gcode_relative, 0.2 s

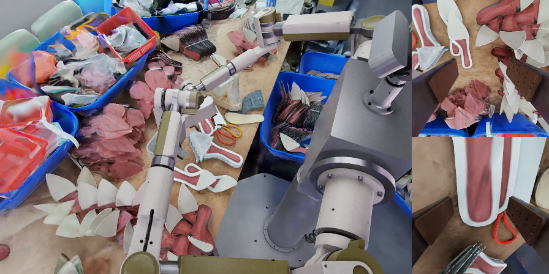R 502 -186 30, -18 -21 -96, -67 -69 27, 73. L 463 167 280, 0 0 -100, 5 100 0, 68. Camera 175 547 1073, 24 -53 -81, -91 -41 0

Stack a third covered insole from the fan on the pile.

T1 G91 G1 X-0.1 Y-0.4 Z-1.0 A0.0 B0.0 C0.0 S73.9
T2 G91 G1 X0.0 Y0.0 Z0.0 A0.0 B0.0 C0.0 S67.6
